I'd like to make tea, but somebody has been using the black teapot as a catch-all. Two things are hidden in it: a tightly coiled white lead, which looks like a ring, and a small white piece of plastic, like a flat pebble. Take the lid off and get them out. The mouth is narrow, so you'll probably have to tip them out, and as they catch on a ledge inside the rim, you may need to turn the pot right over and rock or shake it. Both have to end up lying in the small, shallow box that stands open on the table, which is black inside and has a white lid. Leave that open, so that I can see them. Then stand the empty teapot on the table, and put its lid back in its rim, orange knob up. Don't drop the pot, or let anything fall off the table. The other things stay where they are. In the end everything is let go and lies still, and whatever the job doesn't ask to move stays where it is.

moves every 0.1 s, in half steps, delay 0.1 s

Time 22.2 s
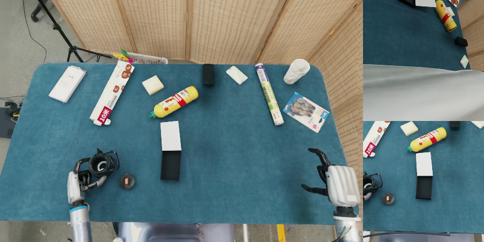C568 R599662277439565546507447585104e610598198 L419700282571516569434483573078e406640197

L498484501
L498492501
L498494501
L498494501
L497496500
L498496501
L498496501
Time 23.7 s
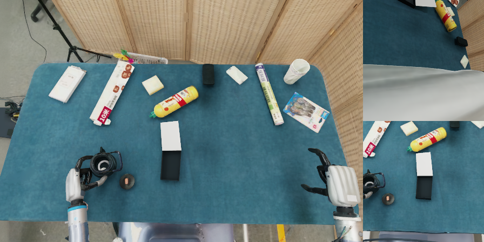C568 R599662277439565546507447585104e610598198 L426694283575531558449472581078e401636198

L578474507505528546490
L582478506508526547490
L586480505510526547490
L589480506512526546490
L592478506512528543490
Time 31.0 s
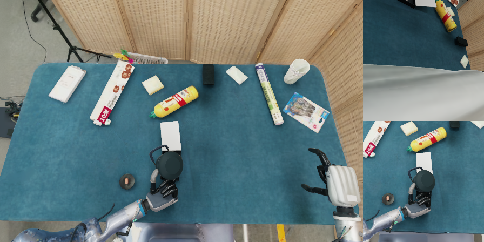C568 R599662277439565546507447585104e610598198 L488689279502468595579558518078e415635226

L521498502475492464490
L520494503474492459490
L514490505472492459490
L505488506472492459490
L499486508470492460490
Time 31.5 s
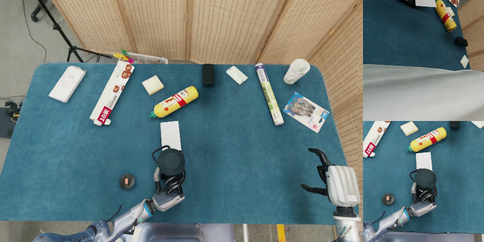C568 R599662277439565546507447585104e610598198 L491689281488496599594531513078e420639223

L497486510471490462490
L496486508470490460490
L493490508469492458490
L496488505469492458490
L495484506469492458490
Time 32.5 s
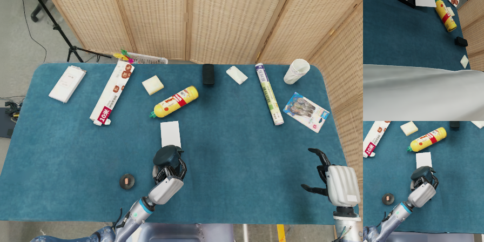C568 R599662277439565546507447585104e610598198 L489681284498561579591468527078e417639222

L490486503465492456490
L481490504463490458490
L464494505466486455490
L448500504469482456490
L435504504469480456490
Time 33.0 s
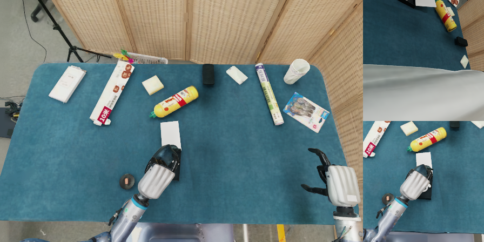C568 R599662277439565546507447585104e610598198 L482680285521580557569447550078e411637220

L432504503471480454490
L431508502474476455490
L436510501476474455490
L439514498478474454490
L438516497478472454490
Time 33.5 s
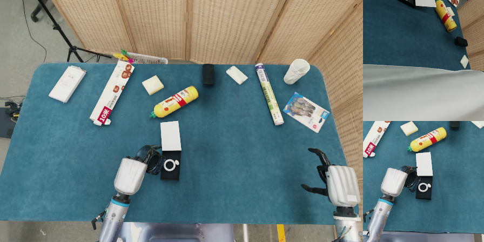C568 R599662277439565546507447585104e610598198 L466682285546578544531440574078e406637212

L436516495478472454490
L436516495480472453490
L425518496484472452490
L419518496486472451490
L412518496488472451490
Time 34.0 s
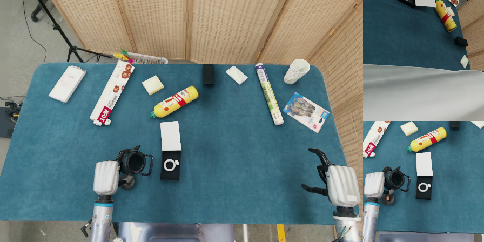C568 R599662277439565546507447585104e610598198 L449686284567559545486451586078e403637204

L411520494490472453490
L411524494491474452490e486492485
L412526496493476450490e487492490
L422534496496476455490
L429540496499476458490
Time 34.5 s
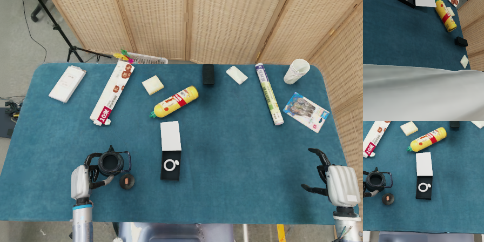C568 R599662277439565546507447585104e610598198 L427692283575529559448472580078e401636199

L452544496499478468490
L468542497500482477490
L486532498502490486490
L494524499501496494490
L503514500
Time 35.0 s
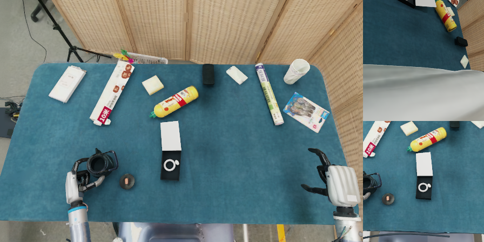C568 R599662277439565546507447585104e610598198 L418701282571515569433482572078e406640197

L508510501
L507506502
L506502501
L506500501
L506500501
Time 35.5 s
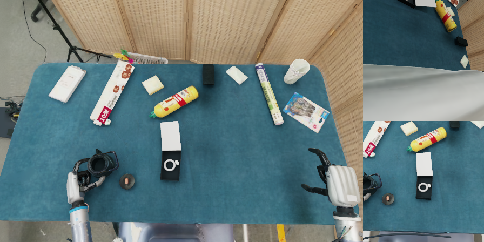C568 R599662277439565546507447585104e610598198 L418702282571515569433482572078e408641198

L506502501
L504502499
L504500499
hold
hold
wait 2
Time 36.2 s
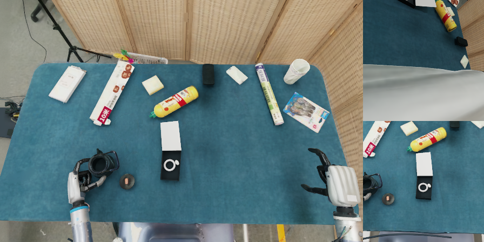C568 R599662277439565546507447585104e610598198 L419702282571515569433482572078e408641198

L500500500500500500529
L500500500500500500529
L500500500500500500524
L498502501498498501506
hold
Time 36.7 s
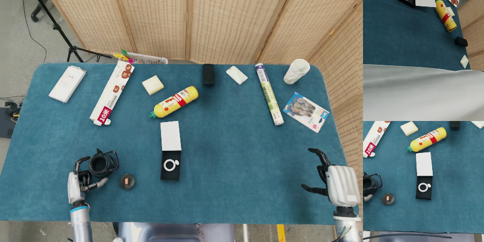C568 R599662277439565546507447585104e610598198 L419702282571515569433482572095e408641198

hold
hold
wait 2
L496500495
L491500492
L479496478
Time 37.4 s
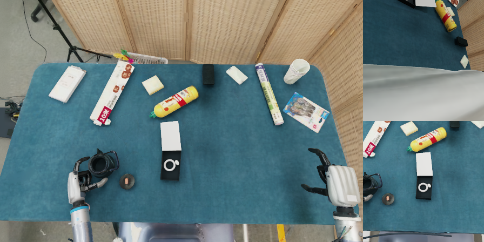C568 R599662277439565546507447585104e610598198 L419702282570515570433483572095e407640197

L466490471
L464486465502506509500
L471484464504512515500
L494488472505524526500
L511492482506532535500
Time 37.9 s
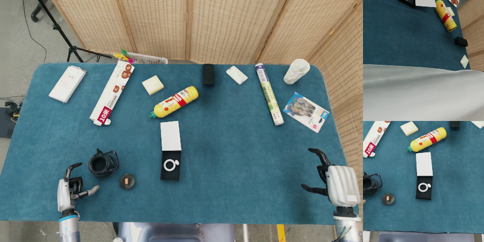C568 R599662277439565546507447585104e610598198 L413700274574520564441475577095e403638194

L524494489507538540500
L525494494508540541500
L521494494510540543500
L516496495510540543500
L515496496510540543500
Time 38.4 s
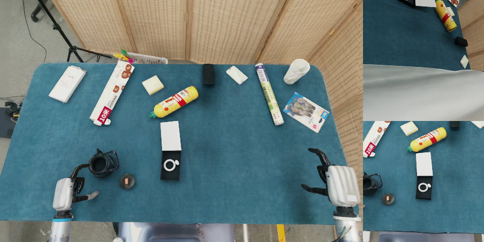C568 R599662277439565546507447585104e610598198 L418699272580545539482455588095e401636198

L513496498508540544500
L512496496508540544500
L510496497510540543500
L512496496510540543500
L513496498508540541500
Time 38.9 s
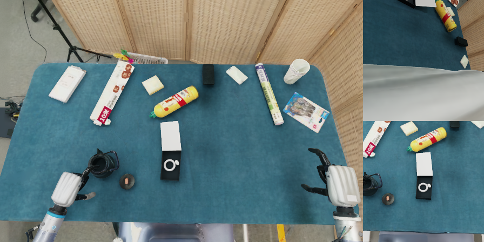C568 R599662277439565546507447585104e610598198 L421698271566572518531451581096e397632205

L512496496508540541500
L512496496507540542500
L512498496507540542500
L510498497507540542500
L514498495507540542500
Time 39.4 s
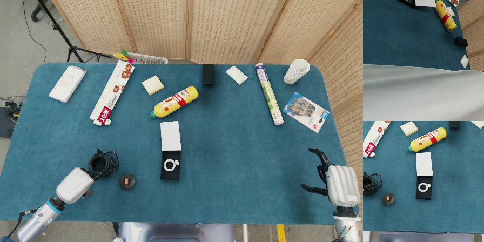C568 R599662277439565546507447585104e610598198 L425697270542590507569463562096e390621214

L518496494507540542500
L522496493506538541500
L526496491506538541500
L521498492506534538500
L518498494505530534500
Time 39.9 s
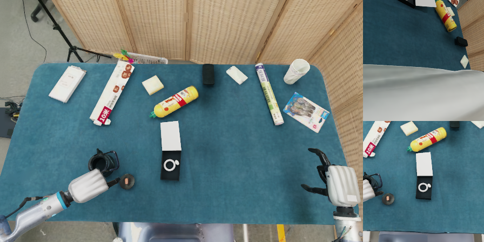C568 R599662277439565546507447585104e610598198 L431697268506600505595493529096e387604228

L508498497502516519500
L500498500499504506500
L494502499
hold
hold
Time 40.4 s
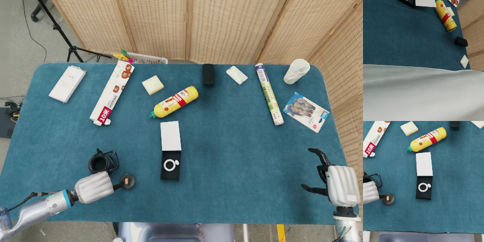C568 R599662277439565546507447585104e610598198 L433696268498600506598500522096e389598233

L515510504501500502460
L532518509501500502460
L550524510499500498460
L550526510499500498467
L544524509500500500477
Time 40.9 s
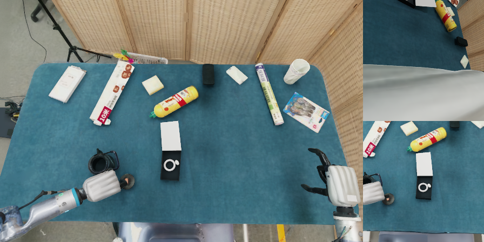C568 R599662277439565546507447585104e610598198 L439700270497600506597501522038e390601234

L528514507
L522514506
L519516506
L520516503
L514512502
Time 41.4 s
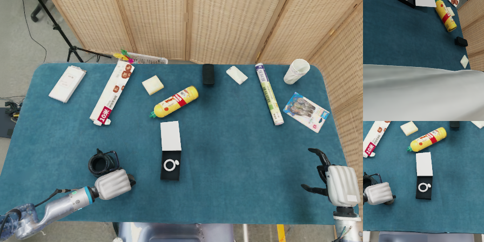C568 R599662277439565546507447585104e610598198 L446705271497600506597501523023e393605235

L510512503
L508514504
L507512502
L506512501
L503512500
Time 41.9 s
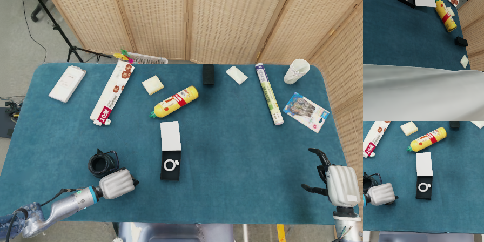C568 R599662277439565546507447585104e610598198 L447708272497600506597501522023e395608235

L502506499
hold
hold
hold
L502500499499500498478
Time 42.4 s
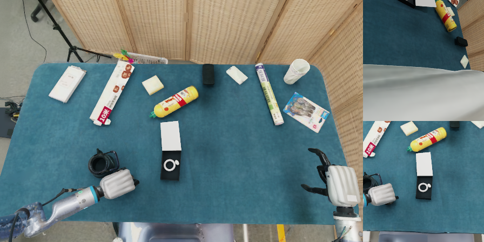C568 R599662277439565546507447585104e610598198 L447708272497600506597501523023e395609235

L502500499499500498478
L500500500500500500493
L501500502500500500493
L500500500500500500493
hold
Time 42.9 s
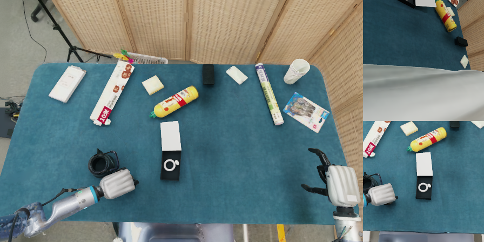C568 R599662277439565546507447585104e610598198 L447708272498600506597501523011e395609235

hold
L500496500
L500492500
L498480501
L496468505
L495444506
L490428507
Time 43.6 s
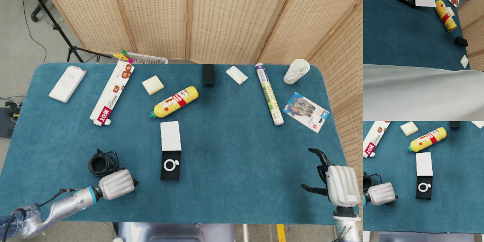C568 R599662277439565546507447585104e610598198 L448702271498600505598501522011e394602236

L473424518500500507493
L459428526500498513493
L444454535498498517493
L436480538497498520493
L441492534497500520493
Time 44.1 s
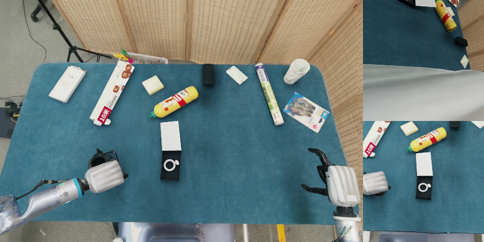C568 R599662277439565546507447585104e610598198 L438688277488599503597511524011e392585239

L448496531498500514493
L454500529500500513493
L460500523500500510493
L469500518500502507493
L476500515
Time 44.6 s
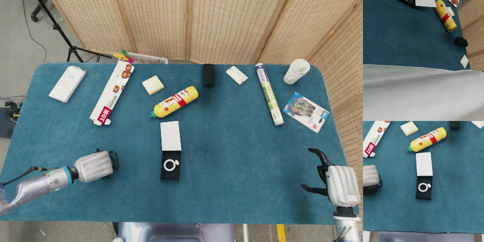C568 R599662277439565546507447585104e610598198 L427688283479598501595520524011e394581241

L484500512
L487502510498500501493
L488502507
L488502507
L488502507
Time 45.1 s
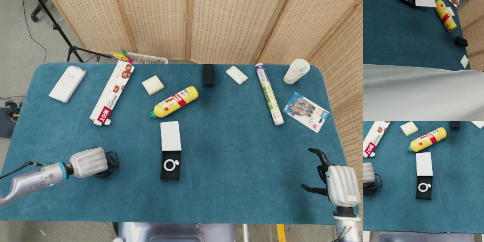C568 R599662277439565546507447585104e610598198 L423689286478597501595521524011e394582241

L488502507
L491502504
L496502501
hold
hold
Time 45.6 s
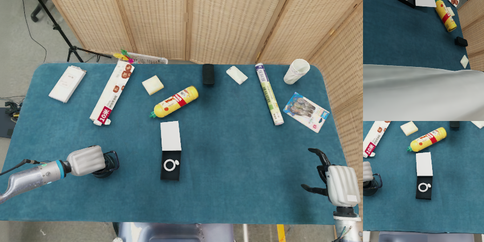C568 R599662277439565546507447585104e610598198 L421689287478597501595522524011e394583241

hold
L500510500
L500518500
L502522499
L502520499
L502512499
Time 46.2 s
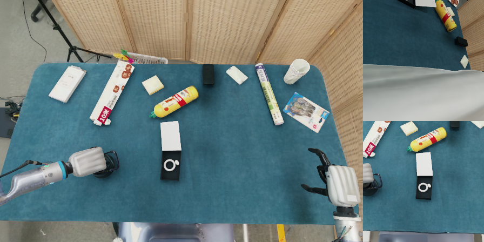C568 R599662277439565546507447585104e610598198 L421693286478597500595522523011e395586241

L504506502
L506504505
L509504506502500499493
L509504506502500496493
L505504504504500485493
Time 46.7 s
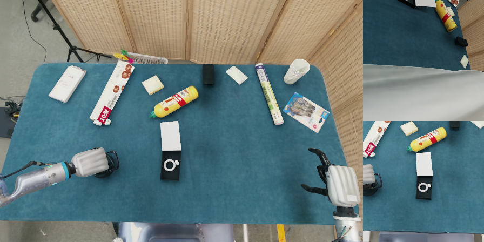C568 R599662277439565546507447585104e610598198 L423694287478598501595521523011e395589241

L500506500506500475493
L499508496508500474493
L501508494506500475493
L503504498504500485493
hold
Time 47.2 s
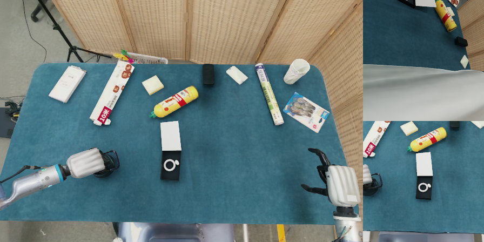C568 R599662277439565546507447585104e610598198 L422696287498600506597501524011e393603236

hold
hold
hold
L500498500500500500538
L500496500500500500538
L500486500500500500525
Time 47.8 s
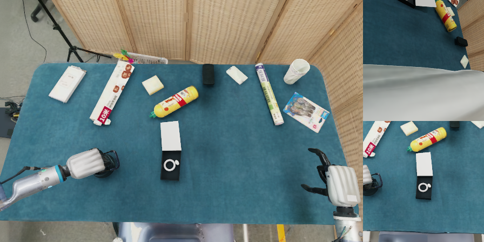C568 R599662277439565546507447585104e610598198 L424695287499600506597499524035e393603236

L494480499500500503507
L483464500
L470456497
L443444490
L425438484
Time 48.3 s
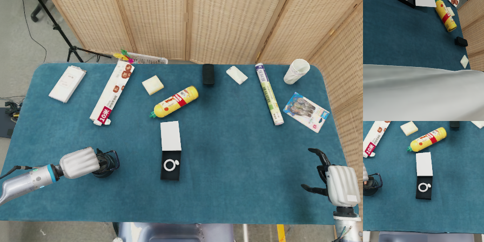C568 R599662277439565546507447585104e610598198 L419686285499600505597500524038e390596235

L417444482
L427450482
L459472488
L485490496
hold
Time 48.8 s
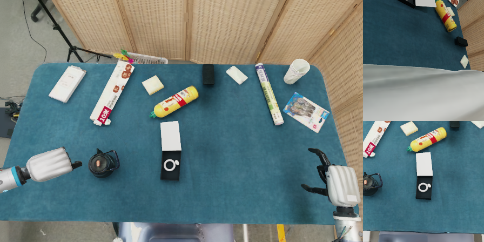C568 R599662277439565546507447585104e610598198 L405677282498600506597501524038e386592231

hold
hold
hold
hold
hold
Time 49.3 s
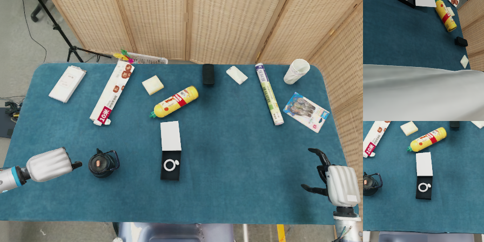C568 R599662277439565546507447585104e610598198 L405677282498600506597501524038e386592231

hold
hold
hold
hold
hold
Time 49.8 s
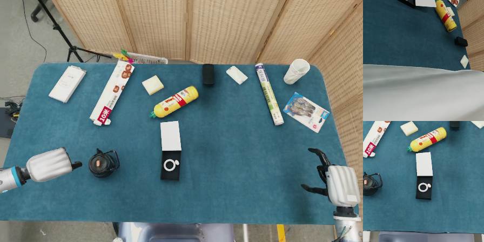C568 R599662277439565546507447585104e610598198 L405677282498600506597501524038e386592231

hold
hold
hold
hold
hold
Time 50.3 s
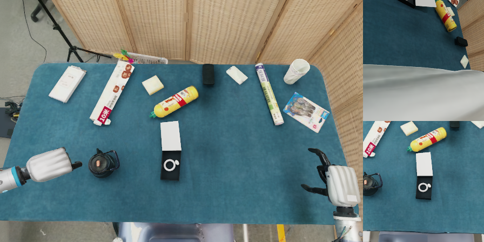C568 R599662277439565546507447585104e610598198 L405677282498600506597501524038e386592231

done
